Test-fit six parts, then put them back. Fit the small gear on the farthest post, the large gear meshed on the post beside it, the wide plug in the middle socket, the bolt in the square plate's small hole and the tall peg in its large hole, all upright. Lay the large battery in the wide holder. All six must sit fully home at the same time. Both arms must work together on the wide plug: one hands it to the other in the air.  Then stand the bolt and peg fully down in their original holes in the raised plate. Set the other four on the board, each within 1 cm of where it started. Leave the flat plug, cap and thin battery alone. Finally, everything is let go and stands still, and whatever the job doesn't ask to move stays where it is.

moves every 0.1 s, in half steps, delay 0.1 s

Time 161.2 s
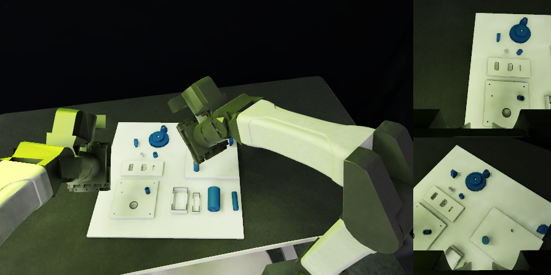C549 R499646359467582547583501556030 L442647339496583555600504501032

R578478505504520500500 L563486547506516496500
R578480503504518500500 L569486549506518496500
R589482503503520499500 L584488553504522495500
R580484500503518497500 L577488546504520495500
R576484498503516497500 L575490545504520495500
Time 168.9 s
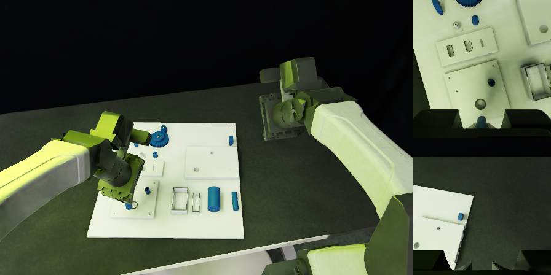C549 R540637368487576563598501519030 L453659335511594532596499471014

L499514508
L497512507
L497508507
L498504506
L497502503
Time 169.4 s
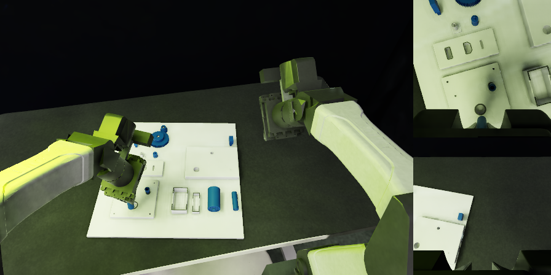C549 R540637368487576563598501519030 L453662336511594532596499471014

L496500500
L496500500
L496500500
L496500500
hold
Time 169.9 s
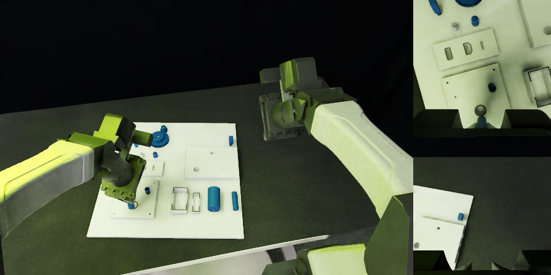C549 R540637368487576563598501519030 L453662336511594532596499472014

hold
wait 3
L500504504
L503510510
L503510510
L503514510
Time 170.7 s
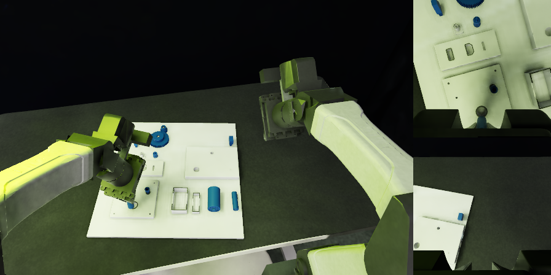C549 R540637368487576563598501519030 L453662337511594533596499472014

L501516507
L502516505
L502514501
L500510500
L500508500
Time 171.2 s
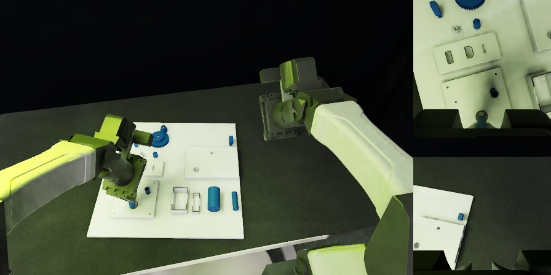C549 R540637368487576563598501519030 L453664338511594534596499472014

L500506500
L500506500
L500508500
L501506503
L501506503
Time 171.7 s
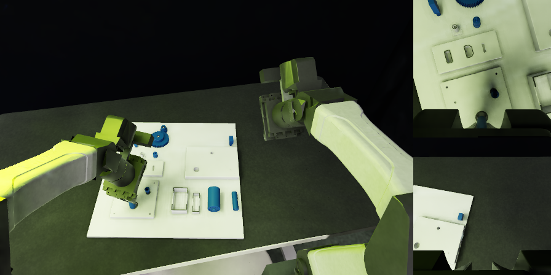C549 R540637368487576563598501519030 L453665338511594533596499472014

L500504504
L502504505
L502504505
L502504505
L502506505
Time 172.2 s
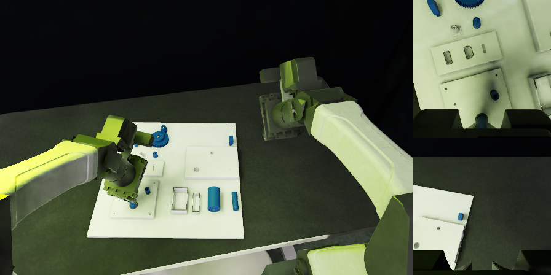C549 R540637368487576563598501519030 L453665339511594533596499472014

L501504503
hold
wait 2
L500500500507500499490
L499500497514500497490
L500500496521500496490
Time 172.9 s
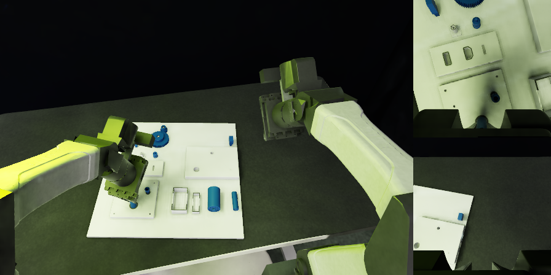C549 R540637368487576563598501519030 L453666339511593534596499472014

L498500495524500494490
L498500495521500496490
L498500495521500496490
L500500496514500497490
L499502497509500499490
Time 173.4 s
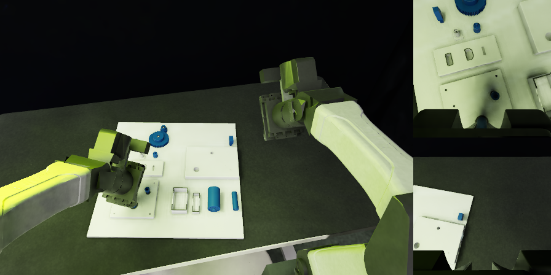C549 R540637368487576563598501519030 L453667338515587547596499472014

hold
hold
L496502499
hold
hold
hold
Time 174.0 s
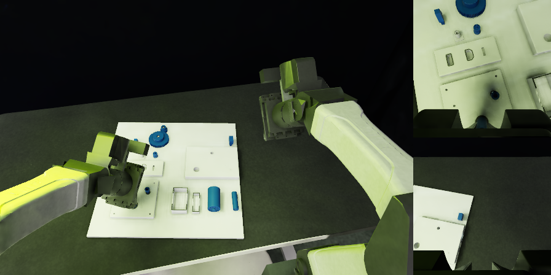C549 R540637368487576563598501519030 L453667338515587548596499472014

hold
hold
hold
R488506491494500500517 L496492494499498502517
R479512483487502499517 L496484490499498502518
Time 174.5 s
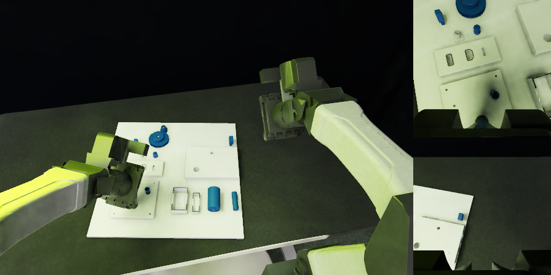C549 R540637368487576563598501519037 L453667338515587548596499472014

R459524467477506497509 L491472479499500502517
R443534454469510496500 L490460470
R443534454467512496500 L490454466
R451530457469516496500 L488454461
R459524462472518495500 L485454455
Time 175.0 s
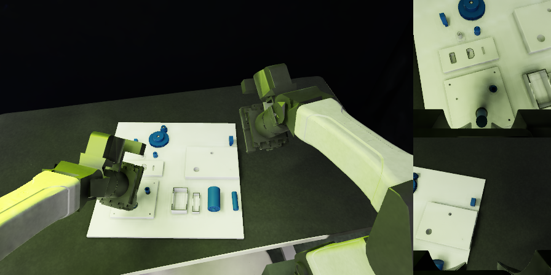C549 R529644359488586549598502519046 L452662335515586549596499472029

R458522464474518496500 L476460463497494501500
R455522463474516496500 L465466473499488502500
R456520465475516497500 L444466480501478503500
R459518468475514497500 L425464479503468503500
R467514476482512497500 L429466478503470503500
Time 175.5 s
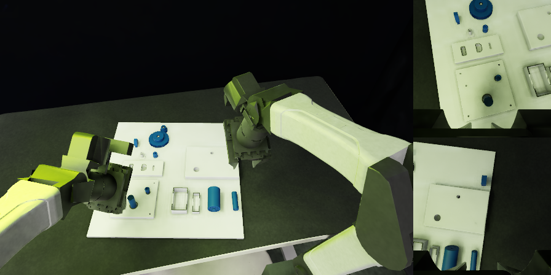C549 R521649351494594534599502512046 L445656331511585552598499480029

R466514478482512497500 L427464477505468504500
R465514475482512497500 L424468474503466503500
R463512479484510498500 L425470472501466503500
R452518470479512498500 L422466473504464501500
R440524461473512498500 L424464474504464501500
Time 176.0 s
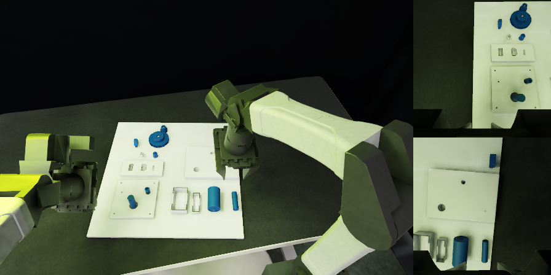C549 R515652346498597523600501506046 L430650328498582557600501502029

R435528457470512499500 L430462476504466501500
R444524463474512500500 L426456479506466502500
R456516470478512500500 L425448483508466501500
R465508480484510502500 L428446486510468502500
R472508495490506503500 L438450488510472502500
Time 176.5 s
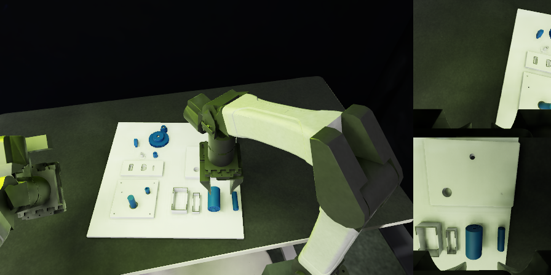C549 R508657339501600509600498502046 L416646324484581557597501526029

R480512503495504502500 L452456490509478504500
R484514509 L461462489507482503500
R484512513 L467464491506486502500
R483512515 L473464493506488502500
R483512515 L478466496506490502500
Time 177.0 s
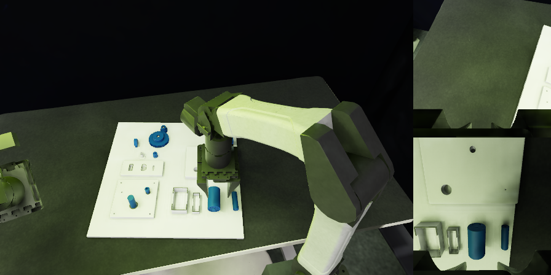C549 R507659338502600506600498500046 L405642322473578556591501542029

R482510512 L488472497504496501500
R483510515 L489476496504496500500
R485514516 L486474497504494500500
R485518516 L484472498504494501500
R487518516 L486472499506494502500
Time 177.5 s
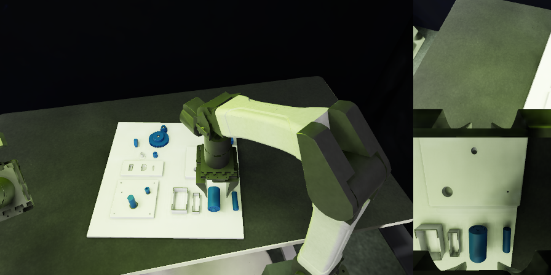C549 R506660339502600506600498500046 L402641321470578556588500547029

R488516514 L489474500504496501500
R488514513 L492478499
R490512509 L496478500
R490510509 L497478501
R491510507 L499478502
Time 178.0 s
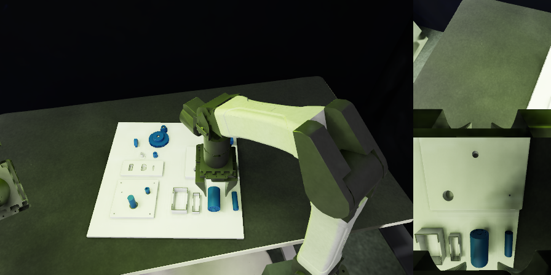C549 R506661340501600507600499499046 L401640321469577556588500548029

R491510507 L499478502
R491508507 L499482502
R493502506 L500492500
R496498505 L503502497
R496496505 L503504497
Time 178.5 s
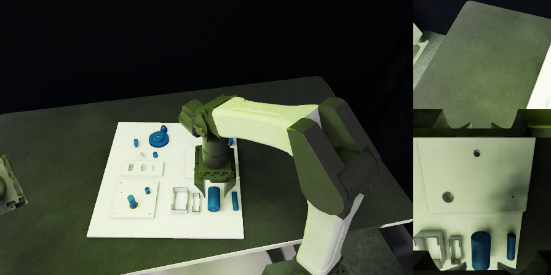C549 R505663340501600506600499499046 L400637322469576557588500548029

R497496503
R497496503
R499496502
hold
hold
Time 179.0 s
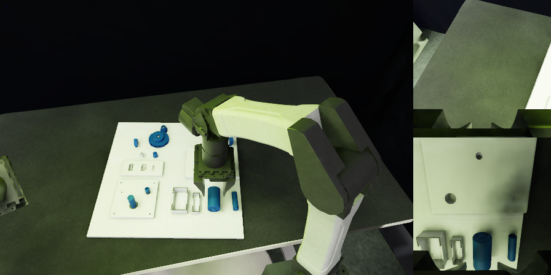C549 R504662341501600506600499499046 L401637321469577556588500548029

hold
R500510500
R501518503
R501526503
R503524499
R507528494
R509530493494502498500
R510534491494502498500
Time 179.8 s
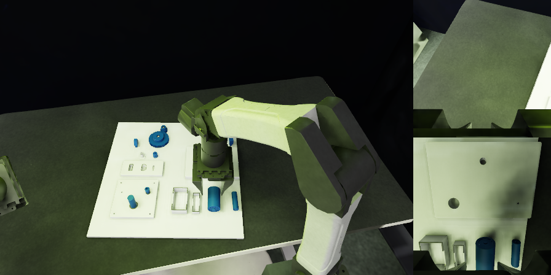C549 R503664343499600508600501499046 L401637321469577556588500548029

R510534491494502498500
R508530490
R508524490
R507518492
R508516490
